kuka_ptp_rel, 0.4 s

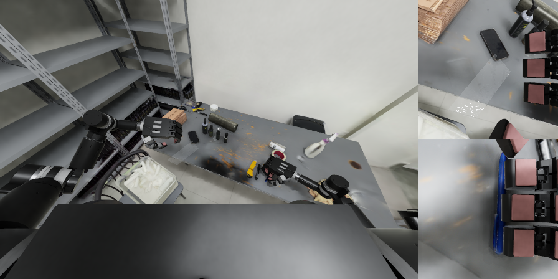R joints 98 -49 -101 -76 -55 -46 87, 420 -433 29, -21 86 -47, 89 -3 -46, 10, tips -20 94 158, -30 99 130, -35 119 107, -35 139 83. L joints 31 60 122 76 62 74 77, 548 237 271, -59 -42 -69, -72 66 21, 52, tips -23 -98 157, -27 -151 165, -32 -172 141, -32 -191 113. Torso joints 10. Base. Camera 113 -3 867, 61 -1 -79, 0 -100 1

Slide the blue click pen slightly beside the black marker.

R: PTP_REL {A1 -0.69, A2 -1.53, A3 0.80, A4 2.55, A5 1.10, A6 -0.19, A7 -2.93}
R: GRIP(9.6)
L: GRIP(51.5)
SET_base({forward 0.0, left 0.0, turn_left -0.05})
